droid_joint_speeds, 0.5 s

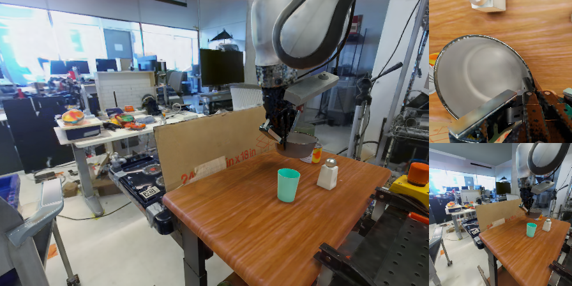R joints 9 25 -8 -122 -20 144 18, 571 -34 99, -1 -25 -97, 2 97 -25, 3. Camera 255 423 294, 76 -56 -33, -59 -81 -1

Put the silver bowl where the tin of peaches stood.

[0.00, 0.13, -0.03, 0.02, -0.01, 0.11, 0.01, 1.00]
